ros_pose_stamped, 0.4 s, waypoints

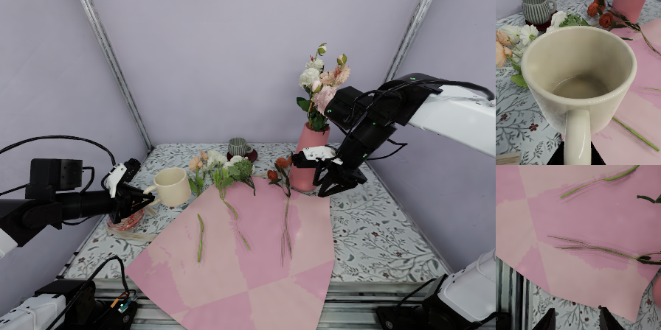R 221 -162 245, -4 39 -92, 100 5 -2, 37. L 233 296 188, 59 -60 -54, -69 -72 5, 15. Camera -91 8 579, 77 2 -64, 2 -100 -1
right_pose: {position: {x: 0.2209, y: -0.1624, z: 0.2446}, orientation: {x: -0.676, y: -0.708, z: -0.131, w: 0.154}}
right_gripper: {position: 0.0368}
left_pose: {position: {x: 0.2331, y: 0.2958, z: 0.1881}, orientation: {x: 0.818, y: -0.315, z: 0.438, w: 0.199}}
left_gripper: {position: 0.0154}

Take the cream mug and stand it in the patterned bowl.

right_gripper: {position: 0.0377}
left_pose: {position: {x: 0.2281, y: 0.3635, z: 0.1728}, orientation: {x: 0.879, y: -0.183, z: 0.427, w: 0.106}}
left_gripper: {position: 0.0000}
